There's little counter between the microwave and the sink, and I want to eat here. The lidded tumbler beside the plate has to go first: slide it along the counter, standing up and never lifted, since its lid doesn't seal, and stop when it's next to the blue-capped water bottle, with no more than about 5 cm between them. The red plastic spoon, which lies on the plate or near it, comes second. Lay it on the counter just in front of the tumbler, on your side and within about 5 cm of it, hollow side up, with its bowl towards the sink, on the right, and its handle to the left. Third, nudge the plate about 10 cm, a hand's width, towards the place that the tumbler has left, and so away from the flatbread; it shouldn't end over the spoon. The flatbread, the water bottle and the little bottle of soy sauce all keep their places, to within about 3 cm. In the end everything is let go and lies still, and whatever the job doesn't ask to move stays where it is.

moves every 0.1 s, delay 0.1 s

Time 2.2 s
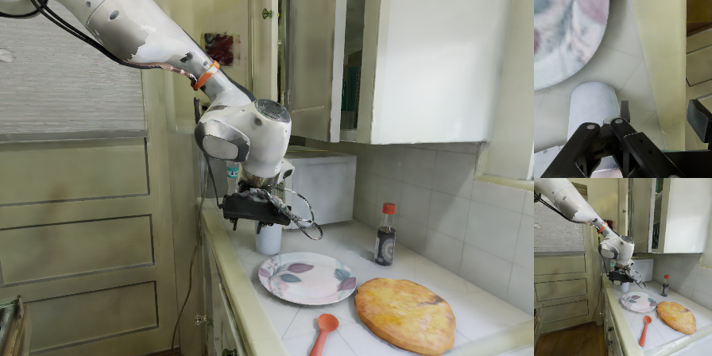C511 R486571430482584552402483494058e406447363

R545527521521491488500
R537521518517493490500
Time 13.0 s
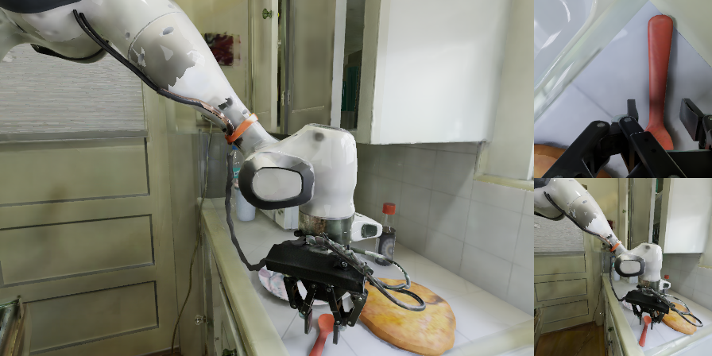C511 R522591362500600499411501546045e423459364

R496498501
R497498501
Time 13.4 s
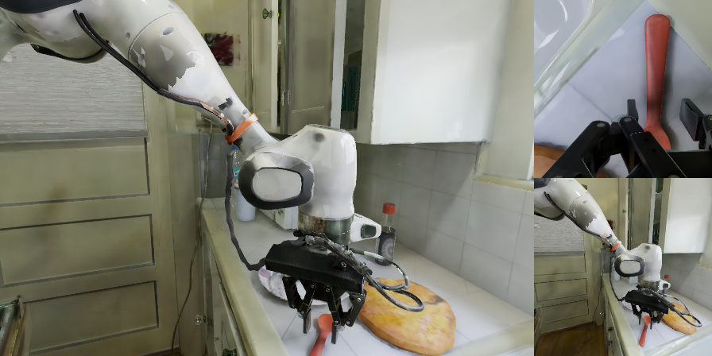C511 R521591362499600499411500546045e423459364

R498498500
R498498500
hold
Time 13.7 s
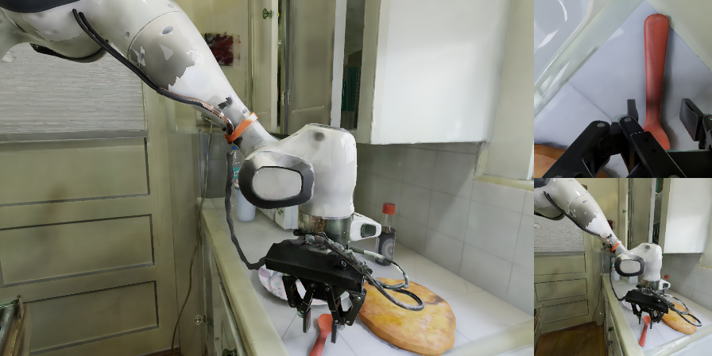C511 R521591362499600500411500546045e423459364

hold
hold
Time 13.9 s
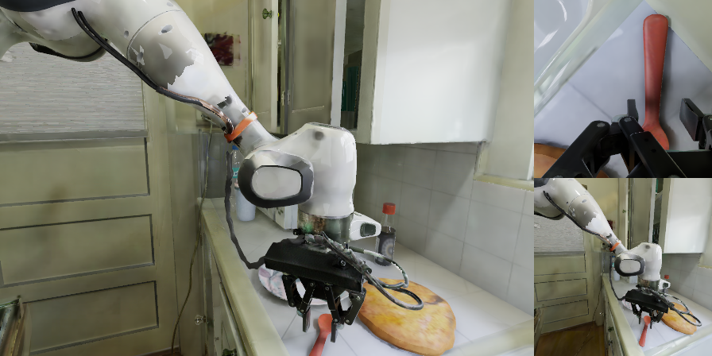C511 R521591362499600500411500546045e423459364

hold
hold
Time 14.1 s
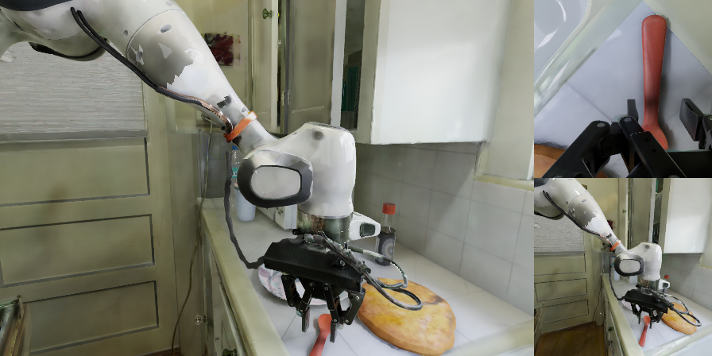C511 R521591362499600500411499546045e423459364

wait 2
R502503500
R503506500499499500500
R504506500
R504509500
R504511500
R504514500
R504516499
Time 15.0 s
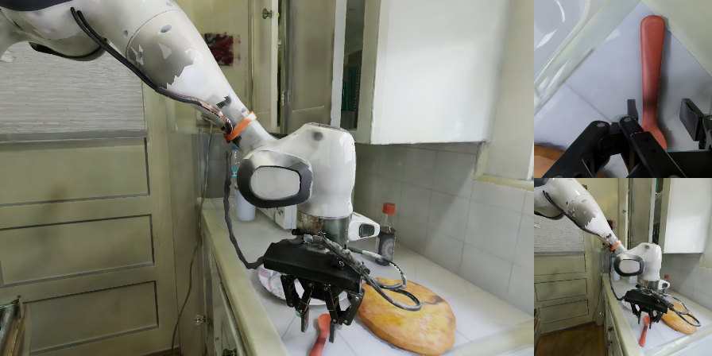C511 R520591362499600500411499546045e423459364

R505517499
R506517499
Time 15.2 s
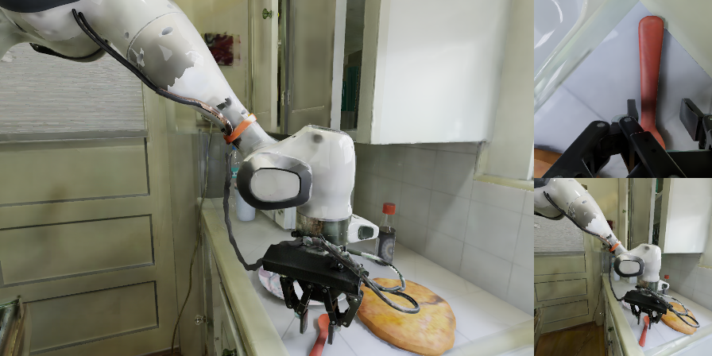C511 R520592363498600500411499546045e423459364

R508517499
R509517499
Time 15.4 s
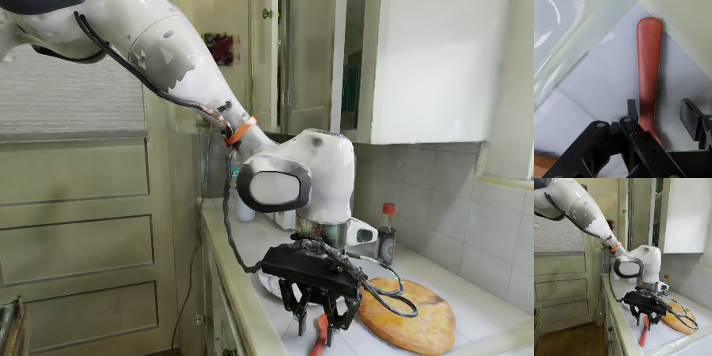C511 R519593363498600499411498546045e423460364

R509517499
R510517499
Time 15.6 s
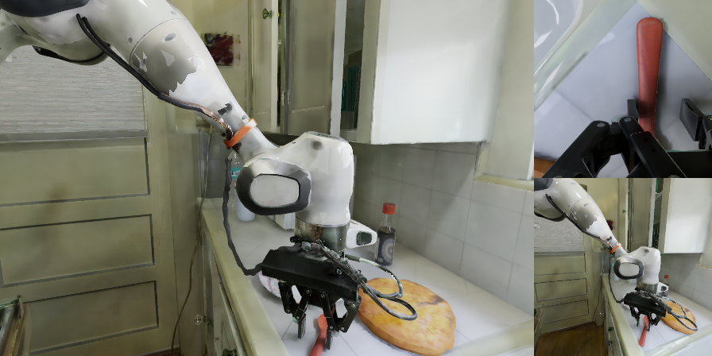C511 R519594363498600499411498546045e424460365

R510517499
R510517499
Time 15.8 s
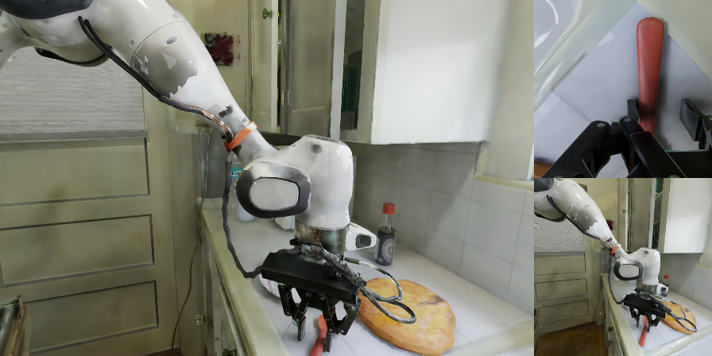C511 R519595362498600499411499546045e424461365

R500500500500500500500
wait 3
R500500500500500500460
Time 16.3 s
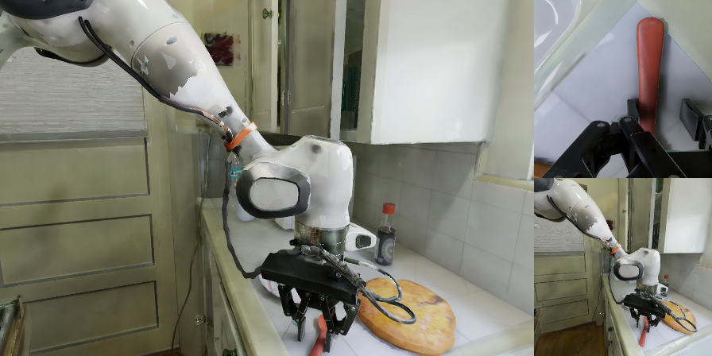C511 R519595362498600499411499546045e424461365

R500500500500500500460
R500500500500500500460
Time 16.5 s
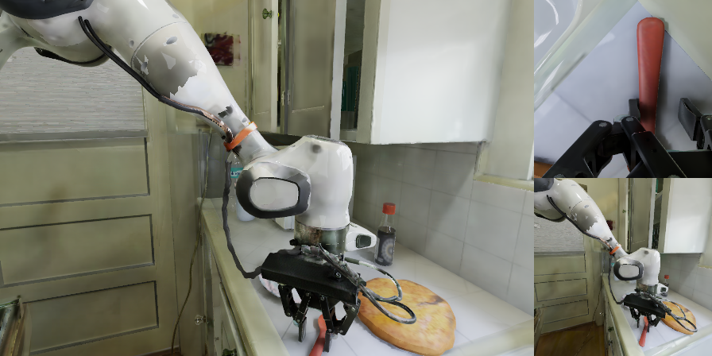C511 R519595363498600499411499546037e424461365

R499501500500500500467
R499502499500500500478
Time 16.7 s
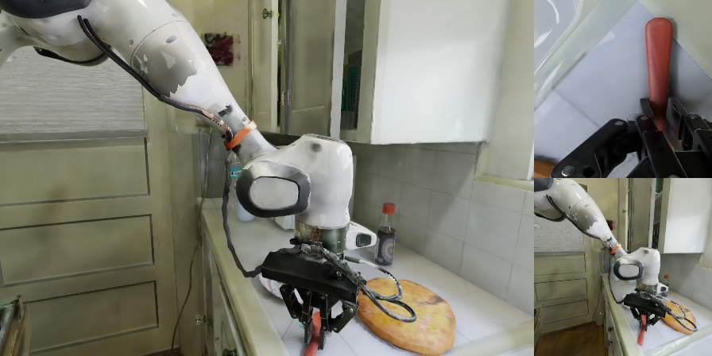C511 R519595363498600499411499546021e424461365

R499502499500500500479
R499496499500500500479
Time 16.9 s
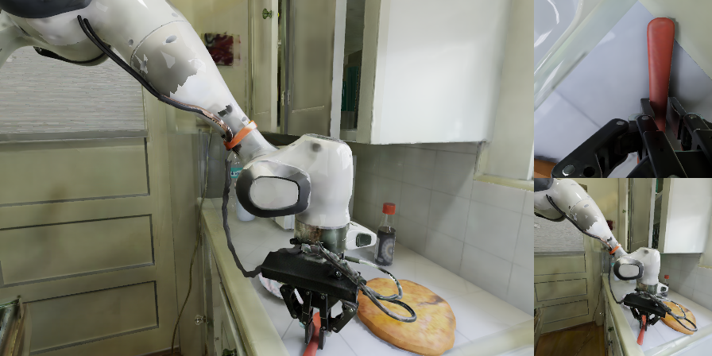C511 R519595363498600499411499546021e424460365

R499491499500500500479
R496478505500503500490
R494466511500505499490
R486461531501514497490
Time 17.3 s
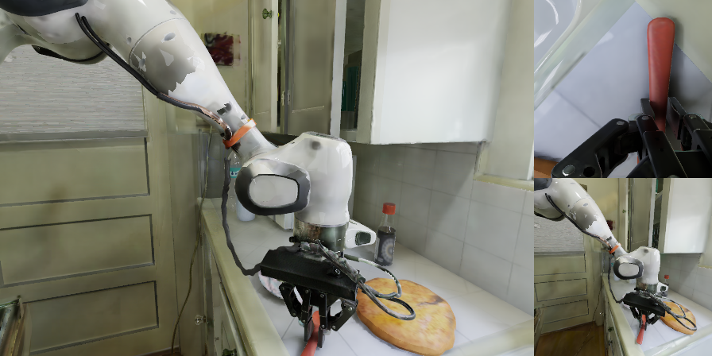C511 R519593363498600499411499546021e423459364

R477461548501522496490
R467467564502529495490
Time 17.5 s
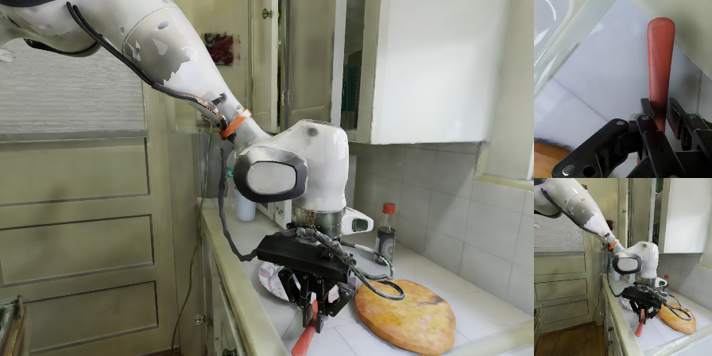C511 R518588368499600500415499552020e420456364

R462473572502534494490
R461477574503536492490
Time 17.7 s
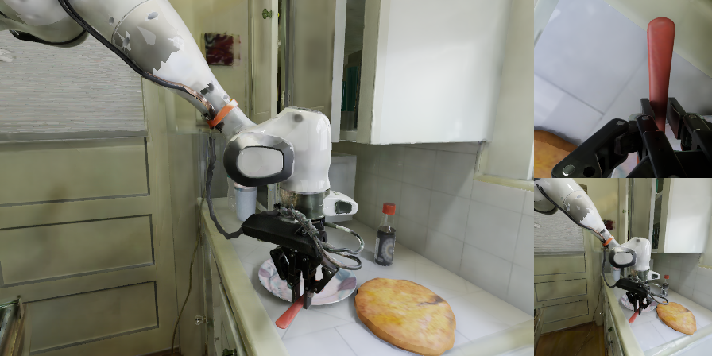C511 R513583378501600502423499564020e414453366

R462478573504537491490
R463480571505538491490
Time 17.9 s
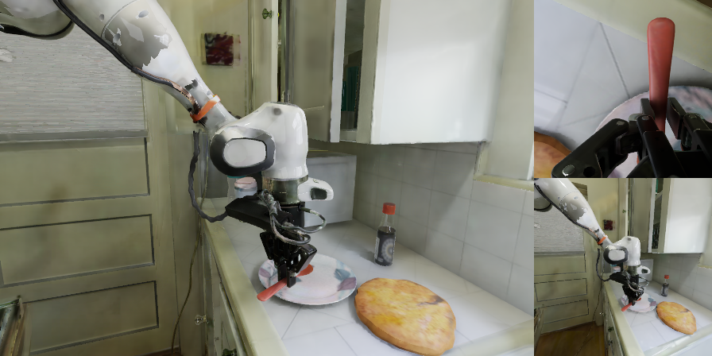C511 R507581391504600503435501576020e408450368

R465481570506539492490
R466485571507539492490
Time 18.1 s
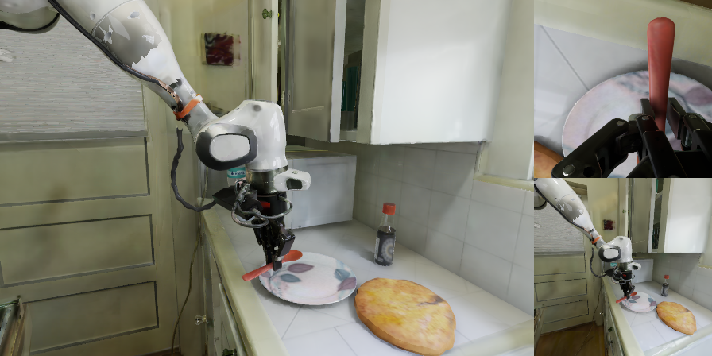C511 R501578403508600504451501587020e403448369

R468488572508539492490
R469491573509539493490
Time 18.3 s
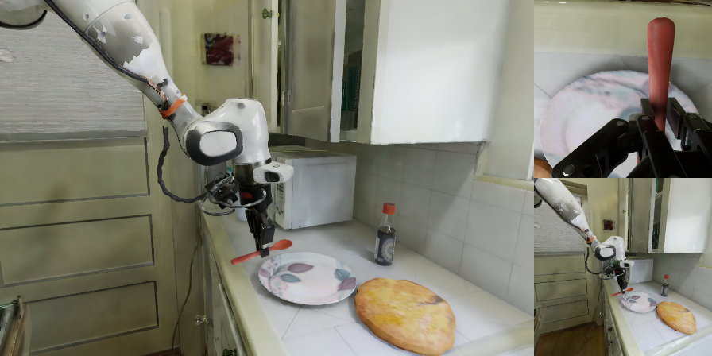C511 R495577415512599505468499595020e399446371

R469493574510539493490
R471494574510539493490
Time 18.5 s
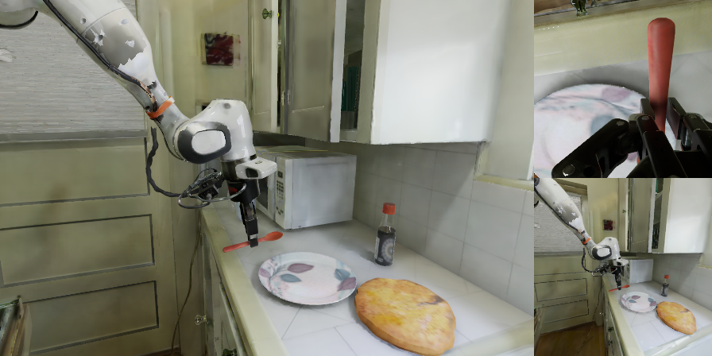C511 R488576427516599507487495599020e395446374

R473494575511538493490
R475496576511538493490
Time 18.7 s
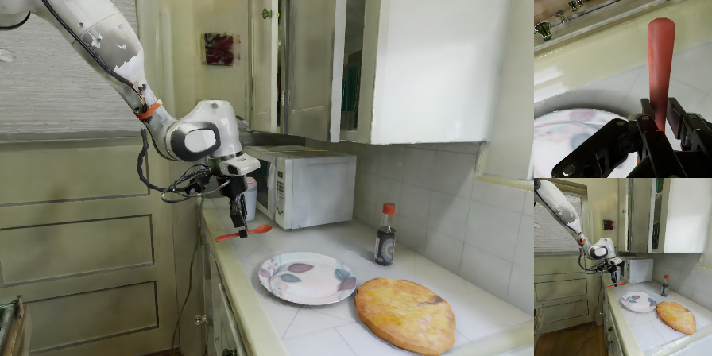C511 R482575439519598509506489599020e391446376

R478498578512538493490
R481501581512538493490
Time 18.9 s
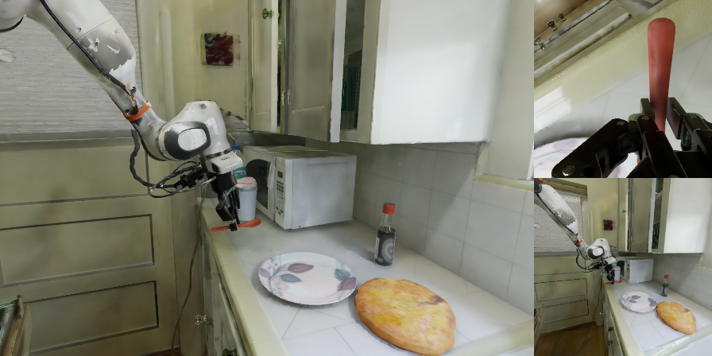C511 R475574450522597512524483596020e388447380

R483503584512538493490
R484507586513537492490
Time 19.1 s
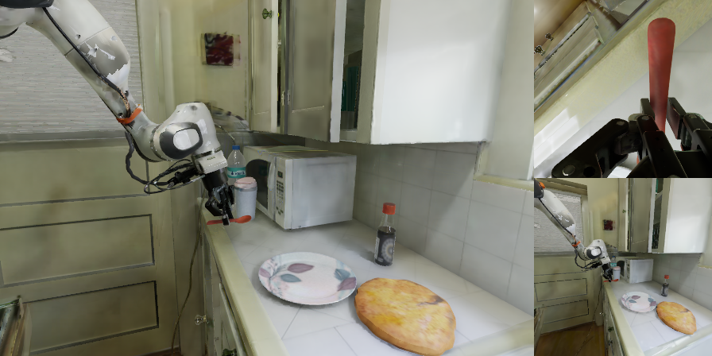C511 R469574461525596513541477588020e384449384

R484510588514537492490
R483513590515537493490
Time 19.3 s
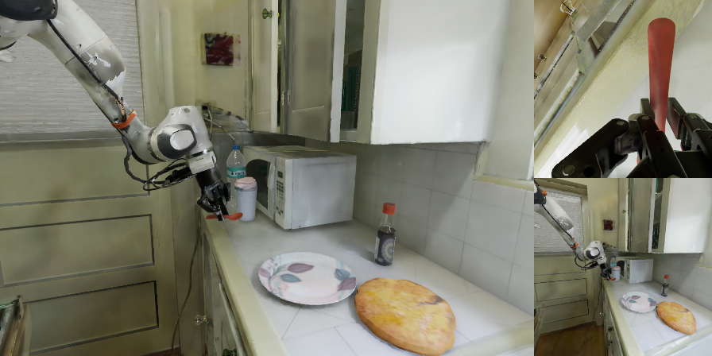C511 R464575472529595514556471578020e379452390

R482514592516536493490
R484515590516534493490
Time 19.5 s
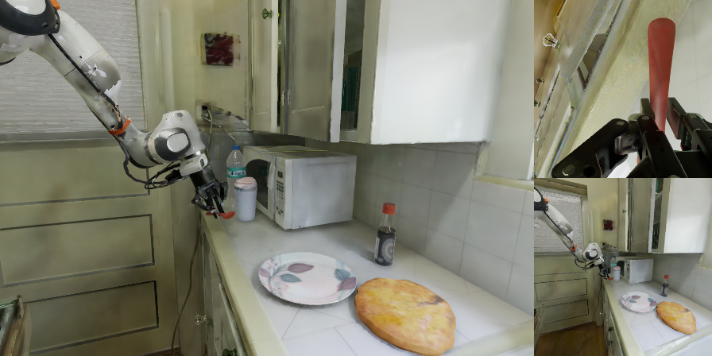C511 R459577484533593515569465564020e374457397

R486515587516532494490
R500518573512525495490
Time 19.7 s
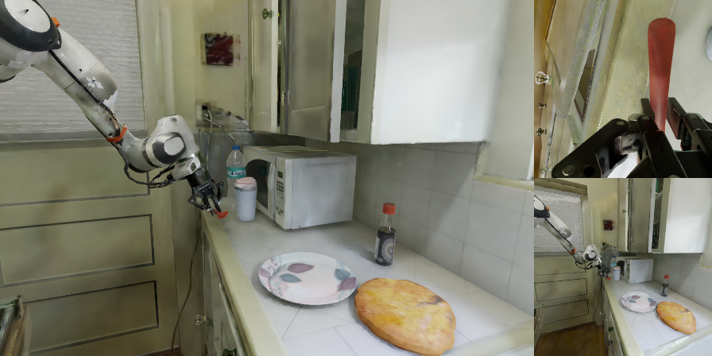C511 R455579495538591516578459548020e369464404

R513521561509518495490
R526523544505511496490
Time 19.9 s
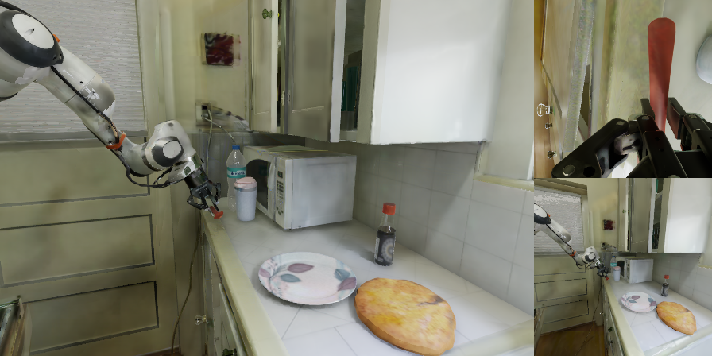C511 R453582504541590517582456535020e366471409

R532524533503506497490
R527519525502503498490
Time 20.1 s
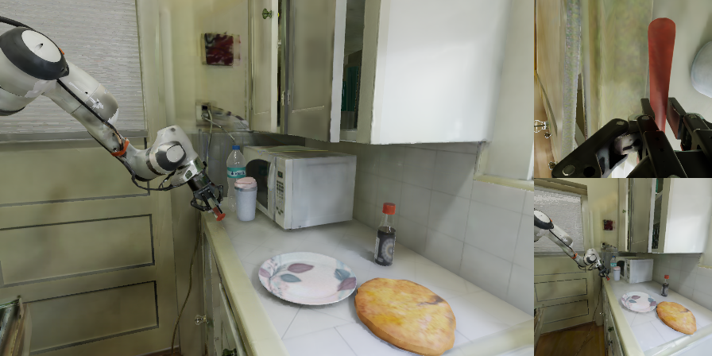C511 R456585509543589517583453530020e366477413

R518515521
R506509520
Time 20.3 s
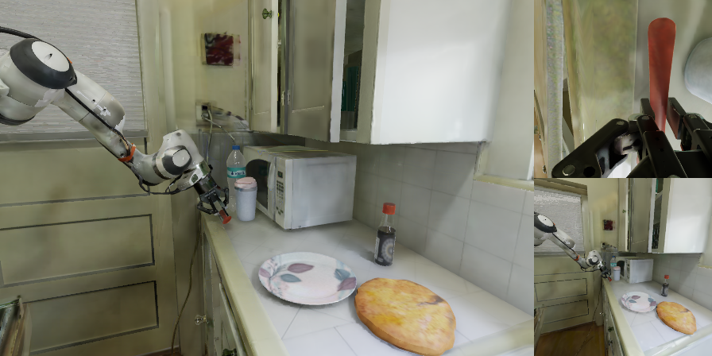C511 R461588510545588516583452528020e368481415

R499505518
R495503517
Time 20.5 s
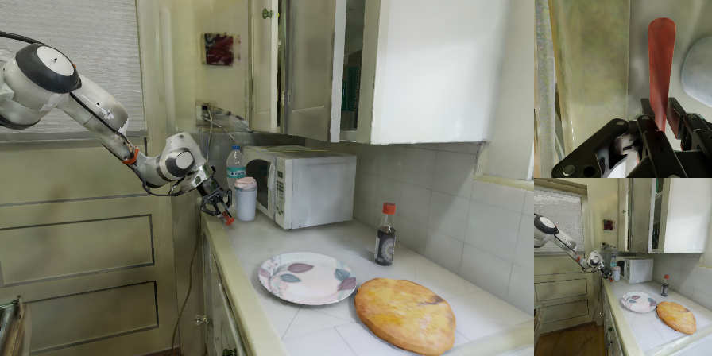C511 R463589510546588516583452528020e370483416

R495502515
R496502514
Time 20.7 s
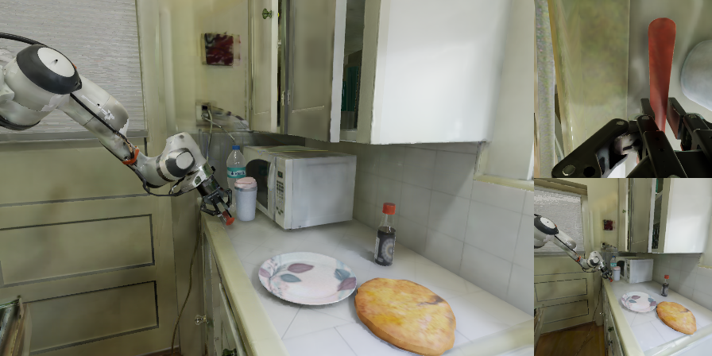C511 R463589511546588516583452528020e370483416

R496503513
R497503511
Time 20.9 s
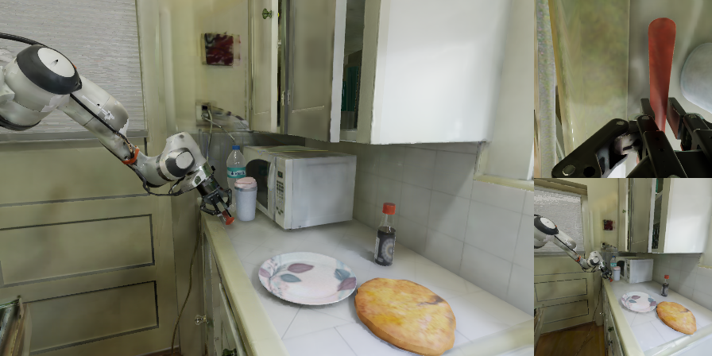C511 R462589512545588516583452528020e370484416

R499503508
R501502504
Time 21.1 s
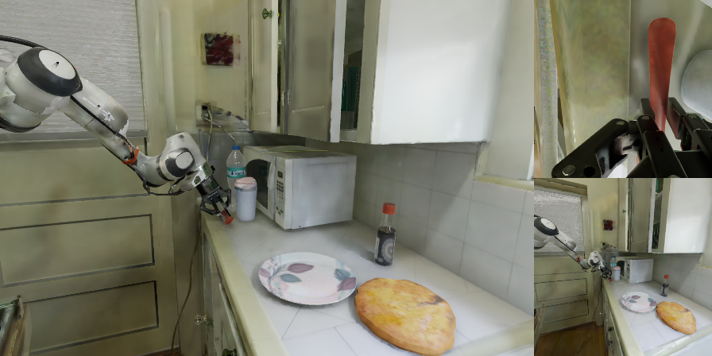C511 R462589514545588517583452528020e370485417

R502501501
hold
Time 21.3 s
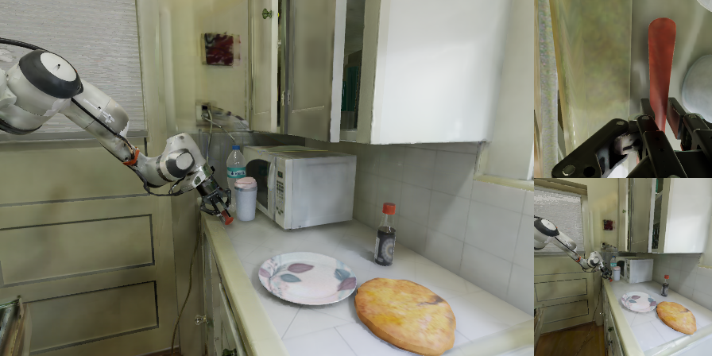C511 R462590514545588517583452528020e370486417

hold
R499498499
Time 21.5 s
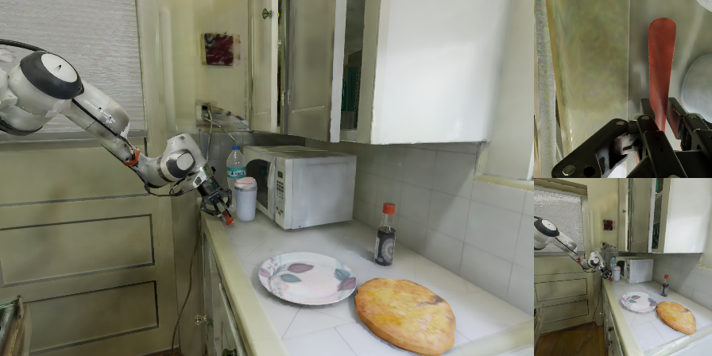C511 R462590515545588517583452527020e370486417

R498498499
R498499499
R498499499
R498499499
R498499499
R498499499
R498499499
R498499499
R498499499
R499499499
R499499498
R499499498
R499499498
R499499498
R499499498
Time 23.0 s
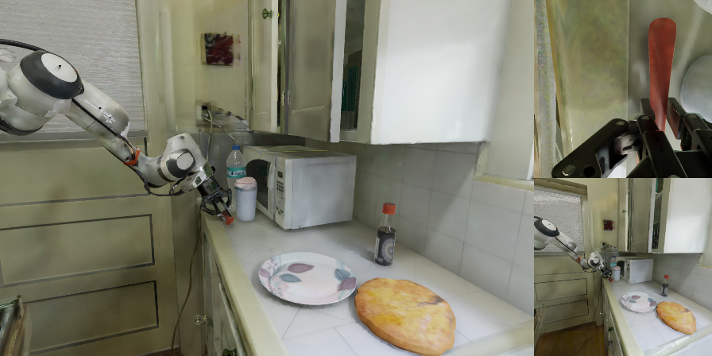C511 R462590515545588517583452527020e370486417

R500500498
R500500498
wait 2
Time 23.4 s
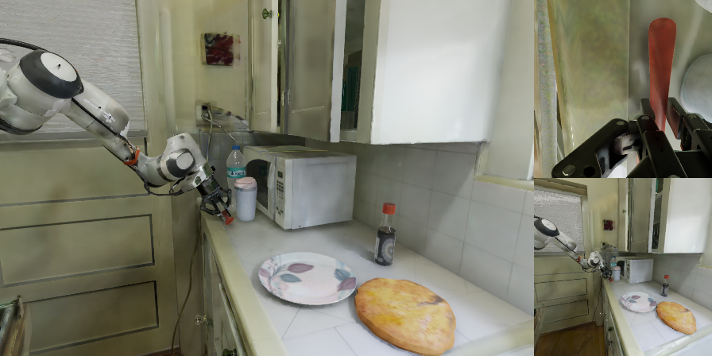C511 R462590514545588517583452527020e370486417

hold
hold
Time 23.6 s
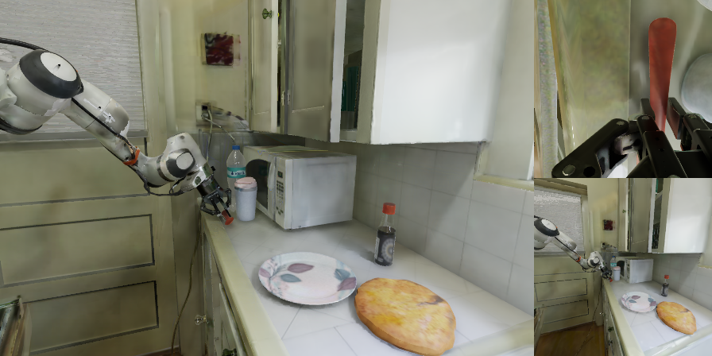C511 R462590514545588517584452527020e370486417

hold
R501500500500500500516
R501500500500500500515
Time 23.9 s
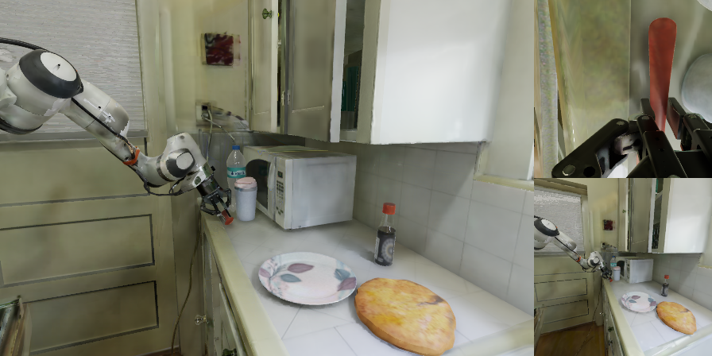C511 R462590514545588517584452527020e370486417

R501500500500500500516
R500499500500500500508
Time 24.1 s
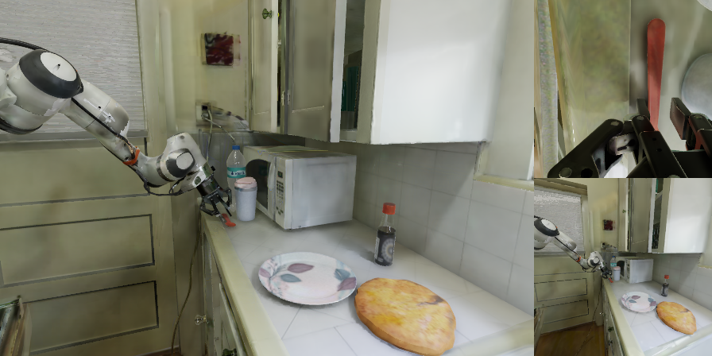C511 R462590514545588517584452527032e370486417

R498495499
R496490499
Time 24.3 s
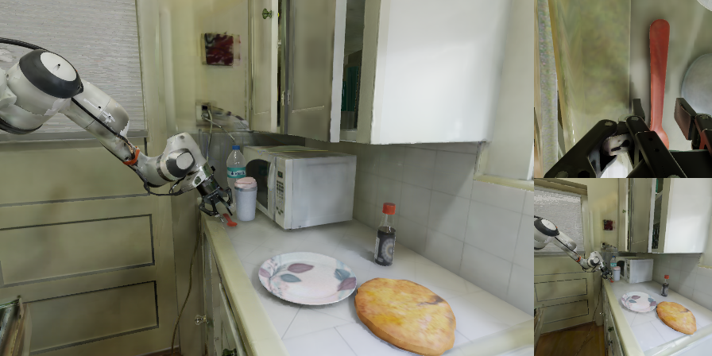C511 R462590514545588517584452527036e370486417

R494480492500500500464
R493471485499500500464
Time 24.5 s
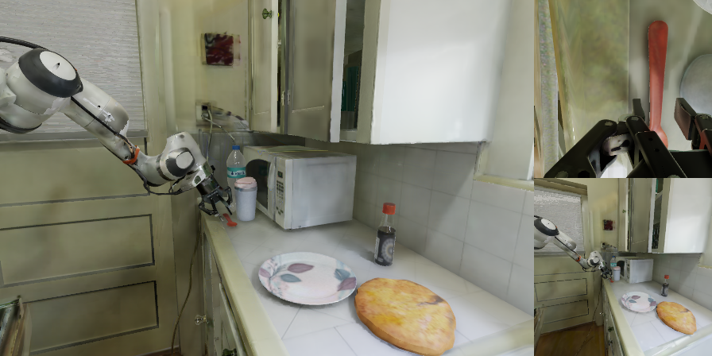C511 R461589514544588518584452527034e370485417

R505468466499499500467
R517468450498499501478
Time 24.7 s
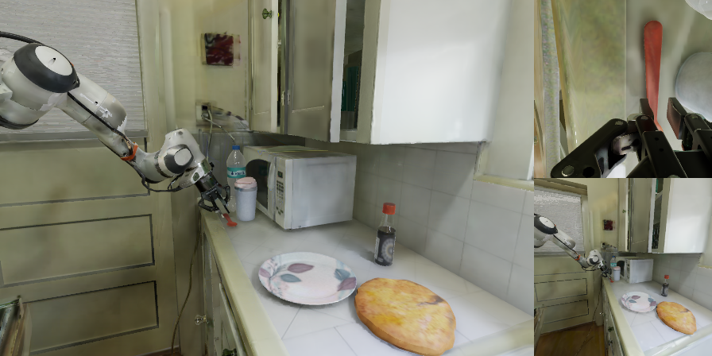C511 R461585513544588518584452526017e369482415

R531472433497499502488
R541474424498499503500
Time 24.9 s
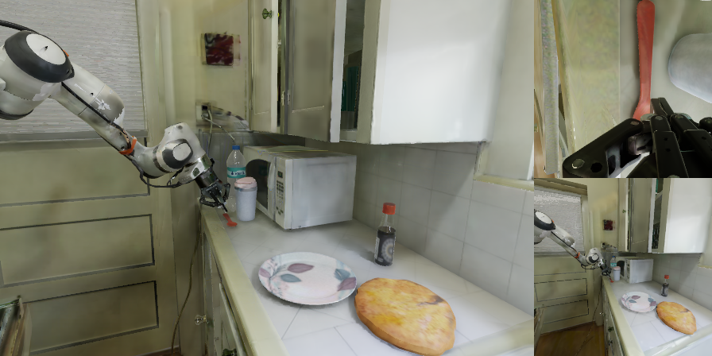C511 R463581507543589517584454527001e368476412

R544476421499498503500
R545477422499498503500
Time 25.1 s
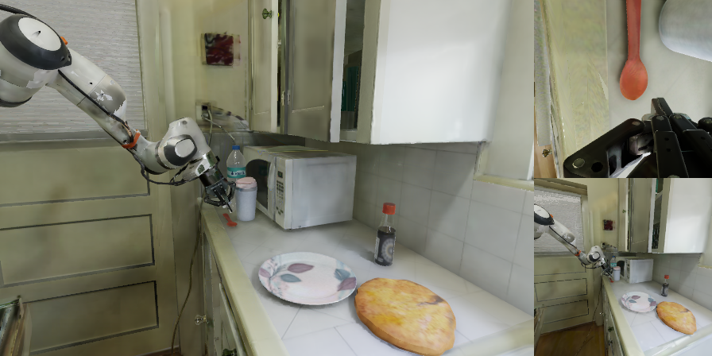C511 R469578496542590515585455527000e371470408

R545479423499498503500
R544481425500498503500
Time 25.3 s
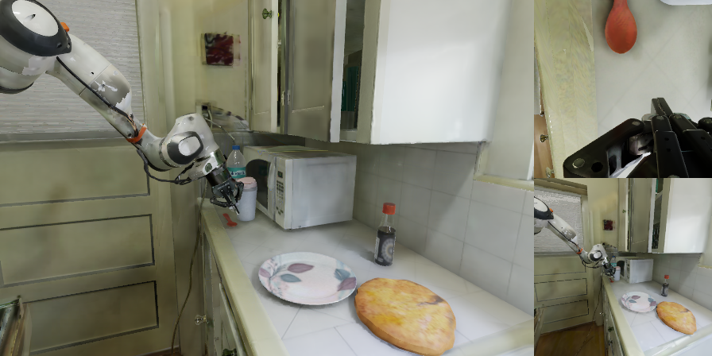C511 R476575483540591514586458528000e375464404

R545485425500497502500
R546488426500497502500
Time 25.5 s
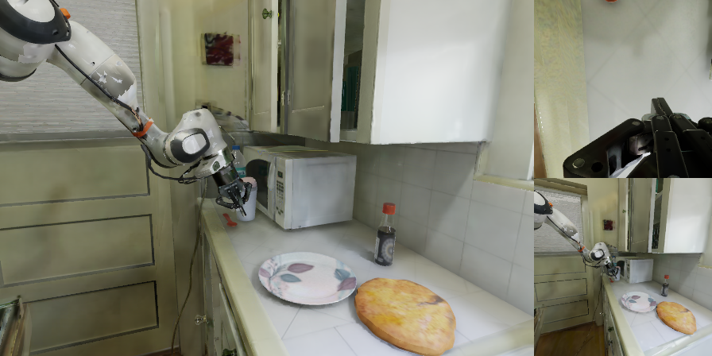C511 R483574472538592513587460529000e379460399

R546491427500498502500
R547492428501498502500
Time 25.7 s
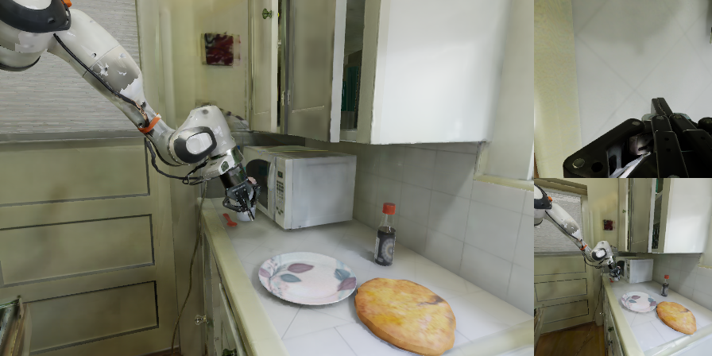C511 R490573460536592512588462530000e384456394

R548491429501498502500
R549491429501498502500
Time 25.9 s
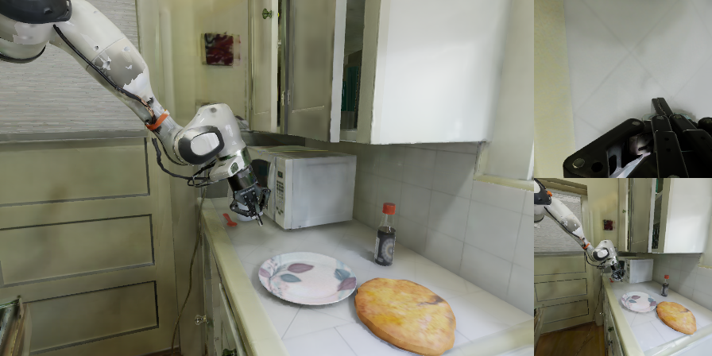C511 R496573448534593511588464531000e389454390

R550493430501499502500
R550496430501499502500
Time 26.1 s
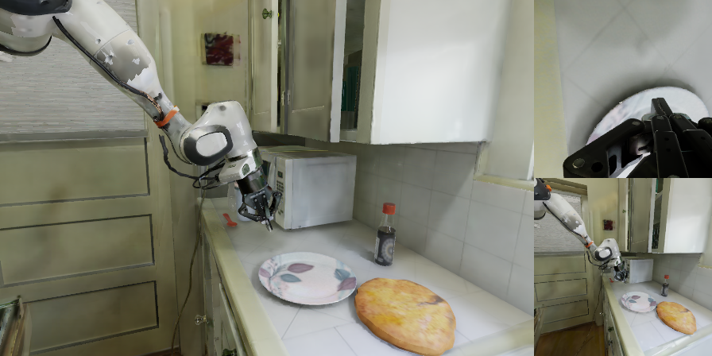C511 R503572436533594511588465532000e393452385

R550502430501500503500
R550507429500500503500
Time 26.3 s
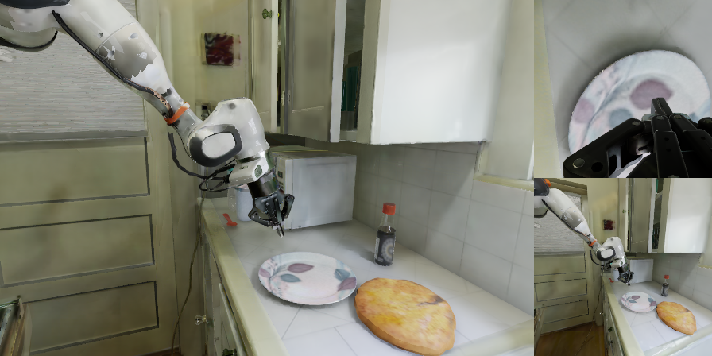C511 R510572425532594511588466532000e398451381

R552510430500500504500
R555512431500500503500
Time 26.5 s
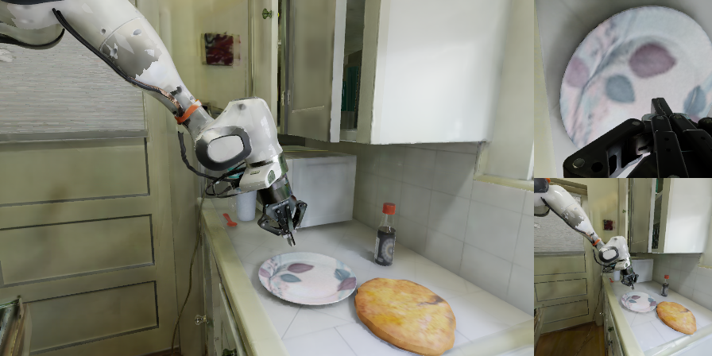C511 R516573413530595511589468533000e402451378

R557515433500500503500
R558520433499500503500
